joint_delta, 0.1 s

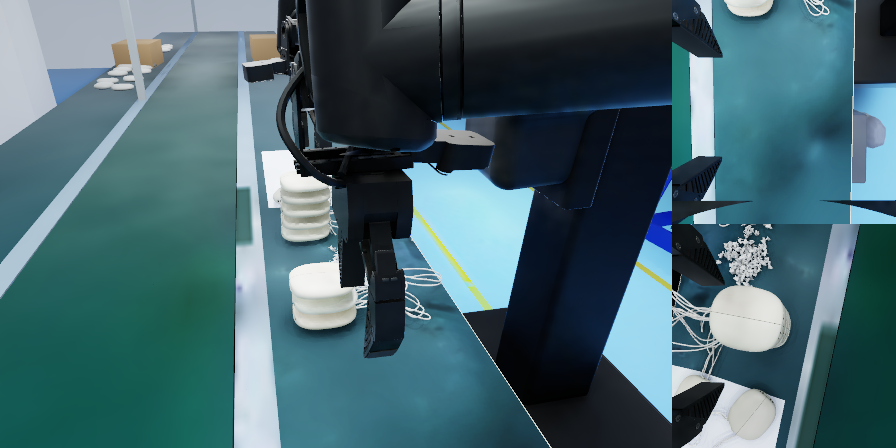R joints -103 -55 109 -125 -170 29 -73, 317 -150 156, -3 0 -100, 20 -98 -1, 108. L joints -124 75 -126 -99 -11 -67 -76, 340 390 175, 1 3 -100, 1 100 3, 108. Camera 438 744 492, -17 -87 -47, -98 19 1

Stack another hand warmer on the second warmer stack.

R478449498485520625510499 L500500500500500500500499
